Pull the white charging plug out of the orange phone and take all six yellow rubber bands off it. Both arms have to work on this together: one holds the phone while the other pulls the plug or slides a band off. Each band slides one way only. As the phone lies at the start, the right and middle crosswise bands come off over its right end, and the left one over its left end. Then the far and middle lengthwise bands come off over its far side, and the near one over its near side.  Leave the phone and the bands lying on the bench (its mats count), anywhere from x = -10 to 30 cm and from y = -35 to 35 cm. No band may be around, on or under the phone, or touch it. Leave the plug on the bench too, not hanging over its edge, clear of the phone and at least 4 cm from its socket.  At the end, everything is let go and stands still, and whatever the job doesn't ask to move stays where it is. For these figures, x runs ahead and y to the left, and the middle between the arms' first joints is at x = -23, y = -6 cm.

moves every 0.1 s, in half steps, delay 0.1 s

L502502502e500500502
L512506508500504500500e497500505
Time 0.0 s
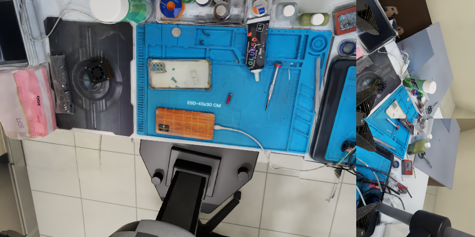C612 R591644200481558579597497525093e542638104 L370612207542560569584503446092e365623110

L524512518498508502500e496500511
L535518526497514505500e491500520
L549526534497518505500e490500524
L562532538497520505500e490500526
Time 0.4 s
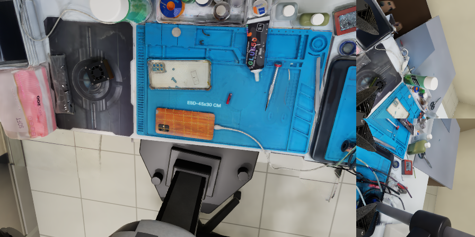C612 R591644200481558579597497525093e542638104 L376616212546562564579504439092e364622112

L575538535497524505500e491500528
L585542533497528507500e489498530
L595548532496528509500e488498535
L604554526496530509500e487496539
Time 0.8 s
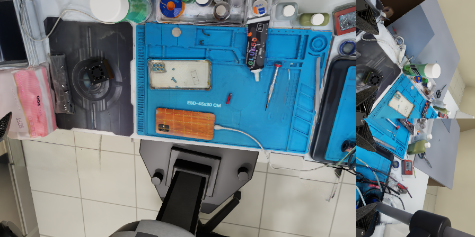C612 R591644200481558579597497525093e542638104 L393625219553565554568507427092e362622118

L611558517496534509500e488496537
L613564504494534509500e488494537
L615568493494534509500e488494537
L615572481494534509500e490492534
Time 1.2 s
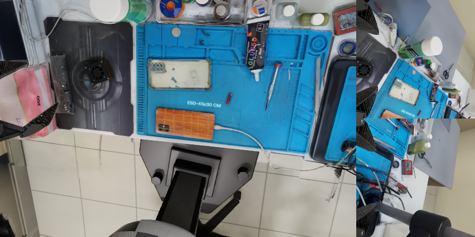C612 R591644200481558579597497525093e542638104 L415637221559571539548508413092e360621125

L610574468494534509500e490492532
L604576455494534509500e491490528
L596578444494532509500e490490526
L586578436494530509500e490490524
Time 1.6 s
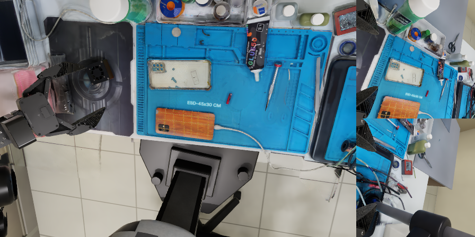C612 R591644200481558579597497525093e542638104 L436652214561576523527508404092e358620131

L575574430493530507500e492490522
L564570425491528508500e491490520
L552568426491524508500e491490520
L542560427493520507500e490488514
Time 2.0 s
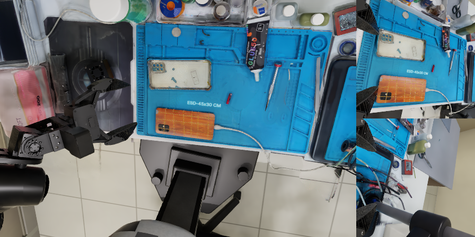C612 R591644200481558579597497525093e542638104 L450666200560580508508504400092e356618135

L530552430493518505500e492490510
L523544437494516503500e493490505
L515536450496512503500e493492505
L507526462497508505500e495494505
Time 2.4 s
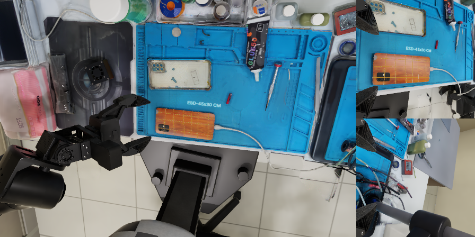C612 R591644200481558579597497525093e542638104 L455676186558581498496501400092e355616137

L504516477e499496504
L503506491e498498502
hold
hold
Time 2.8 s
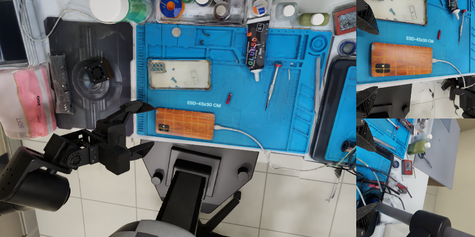C612 R591644200481558579597497525093e542638104 L456677184557582497495500400092e355616137

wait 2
R495498505500498498500e502500500
R477496520499490496500e510498500
R453492541501478492500e520494500
R424492554500468488500e527492501
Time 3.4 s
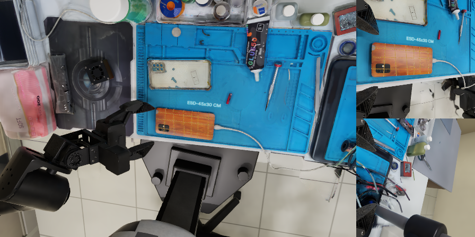C612 R586643204477559578594494532093e544638105 L456677185557582498495500400092e354615137

R399498561499460484500e533490502
R373506560497452484500e539488501
R350518547495448485500e545484502
R335530530495444483500e545482500
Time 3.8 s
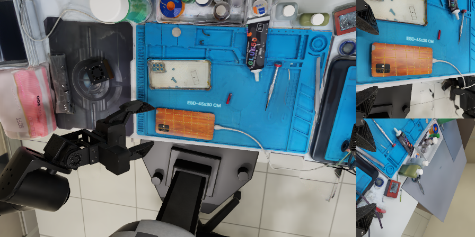C612 R562643216461563567578485560093e552635105 L456677185557582498495500400092e354615137

R324546503491440485500e545480500
R323560477488440488500e547478500
R331570451486442490500e544476498
R342576427484446493500e542476494
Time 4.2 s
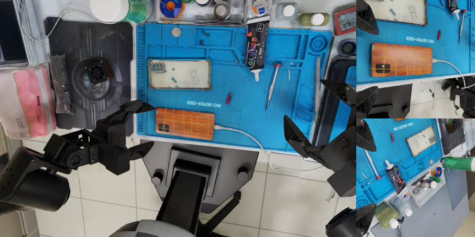C612 R527655213444571542545484588093e561631105 L456677185557582498495500400092e354615137

R361578407483450495500e537476493
R381574393483456497500e535476492
R405566393484462499500e529478493
R427554401484470499500e524482496
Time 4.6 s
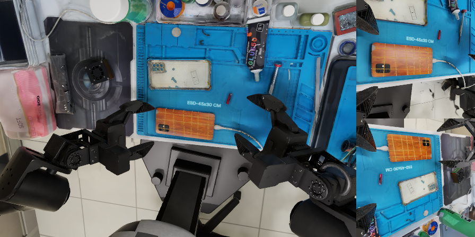C612 R502669194437576514515494599093e568626104 L456677185557582498495500400092e354615137

R452540425487480498500e518486497
R471524452492486499500e510492498
R489508482496494501500e504496499
R499502496
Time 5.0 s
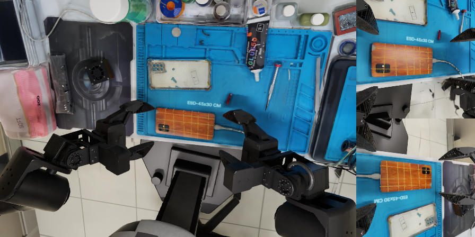C612 R495674183436577503504500600093e571624104 L456677185557582498495500400092e354615137

hold
hold
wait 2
R500508500502500500460 L504510501
R500516500502500500460 L509522503500502498500
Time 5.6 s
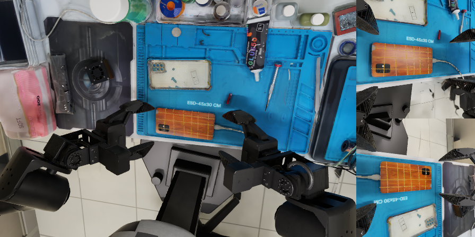C612 R495675183436577503504499600088e571624103 L456677185557582498495500400092e355616137

R500520498500502500460 L513528502
R498514498500502500460 L507518503
R497516496500500500474 L504516501
R498524498500500500484 L502522502
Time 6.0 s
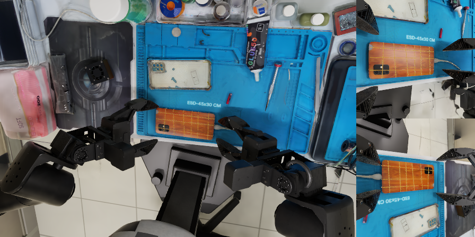C612 R495678183436577504505499600037e570624102 L457681185558582497494500400092e356617137

R500530498498500500494 L500524500
R498522498 L500520498
R498514498 L500514498
R498506500500500500469 L502508498498500500460
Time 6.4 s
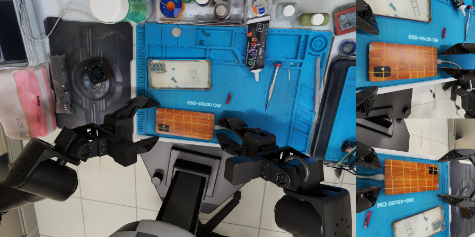C612 R495683183436577504505500600031e570625102 L457685185558582497494500400092e356617137

R500502500500500500469 L502504498498500500460
R498500500500500500479 L502502500500500500460
R498500500500500500490 L500502500500500500460
R498500500500500500490 L500502500500500500460
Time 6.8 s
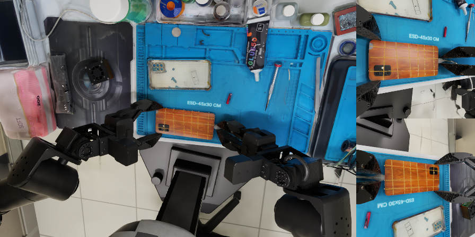C612 R495683183436577504505500600011e570625102 L458685185557582497494500400073e356618137

R498500500500500500490 L500502500500500500460
R510500500
R522500500
R532502496
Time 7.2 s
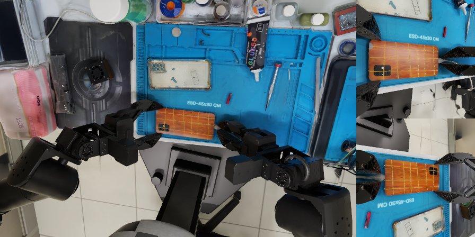C612 R496683183435576503505500600011e570624101 L458685185558581496494500400073e356618137

R538502495
R533502492
R531502492
R531502490
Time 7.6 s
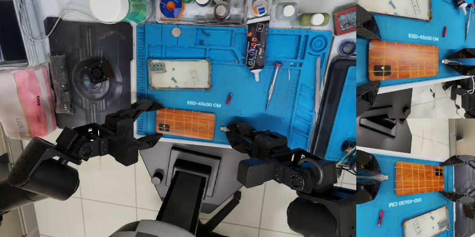C612 R503683182436577504505500600011e573621099 L458685185558582496494500400073e357618137

R531502492
R529502493
R521502494
R512502498500500500514
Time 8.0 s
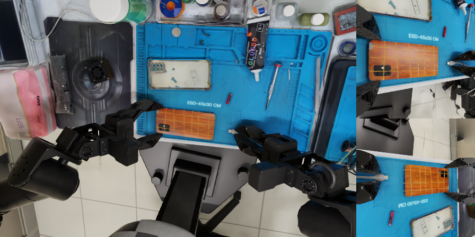C612 R508683180436577504505500600011e575619097 L458685185558582497494500400073e356618137

R506500499500500500512
R504500499500500500510
hold
hold
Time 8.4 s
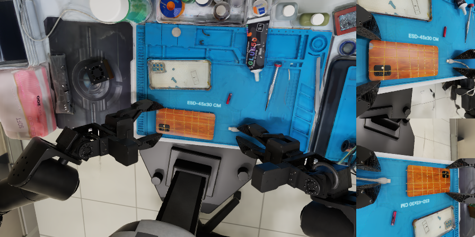C612 R508683180436577504505499600022e575619097 L458685185558582497494500400073e356618137

hold
hold
R494488503 L490492502
R487476508 L480484504
R482468511 L478478504
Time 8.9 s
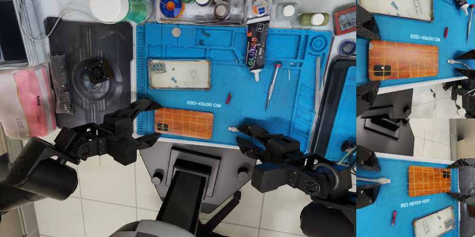C612 R508681181436577503506500600022e575619097 L455685185557582497495499400073e355616137

R480468512 L484472503
R478470514502500500540 L487470504
R477472516502500500540 L487470504
R483482509500498500540 L494478503
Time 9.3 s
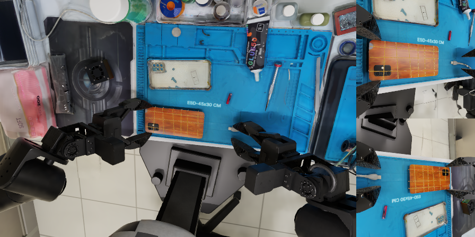C612 R504676183436577504506500600049e575620100 L450681187556582497495499400073e352613136

R495492505500498500539 L504486499
R498498502500500500527 L511490496
R498500500500500500516 L511490496
R498500500500500500506 L511490496
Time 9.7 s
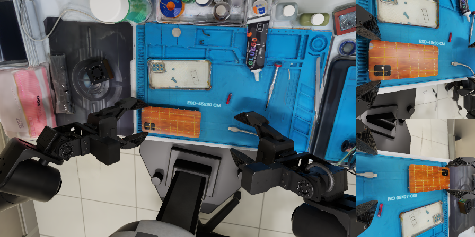C612 R503675184436577503505500600088e574621101 L449681187556583497495499400073e351611135

L511490496
L508492499
L506496499
L504496501
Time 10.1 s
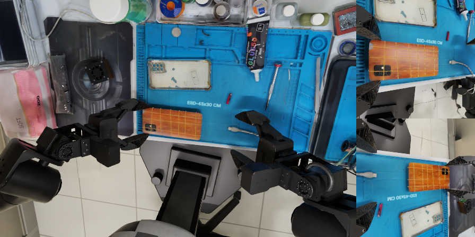C612 R503675184436577503505500600088e574621101 L450680186557582496494500400073e351611135

hold
hold
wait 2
R488500500
R476502500500500502500
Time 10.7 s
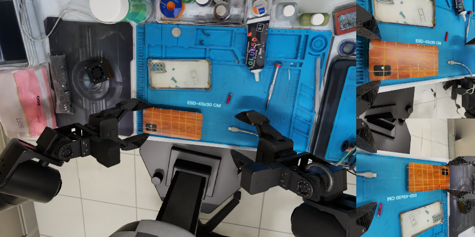C612 R503675184436577504506500600088e574621102 L450680186557582497494500400073e351611136

R470502501
R472504501
R470502503500500502500
R470502501
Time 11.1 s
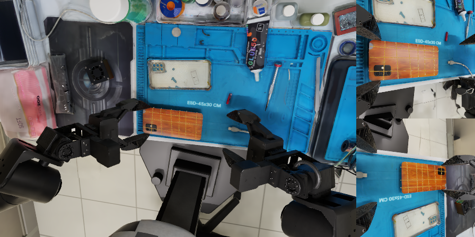C612 R497675184435576503505500600088e572623103 L450679186557582497494500400073e351611136

R474502503500500502500
R474502501
R472504503500500502500
R470502501
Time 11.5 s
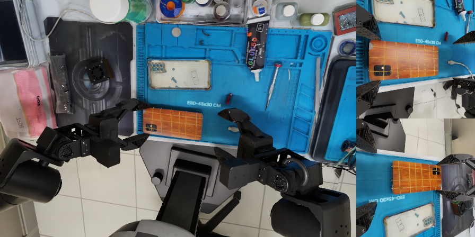C612 R491676184434575504505500600088e569626105 L450679186557582497494500400073e351611136

R472504503500500502500
R470502503
R472504501500500502500
R474502501
